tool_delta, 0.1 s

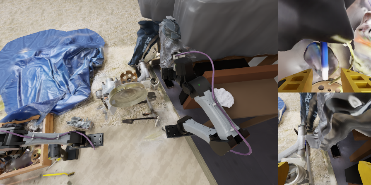R 174 600 467, -8 55 83, 99 -1 11, 93. L -837 1023 101, -23 96 14, 49 -1 87, 35. Camera 1107, -2 88 47, 100 2 0

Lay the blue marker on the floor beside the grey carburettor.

R500500500 L496498525501498498499
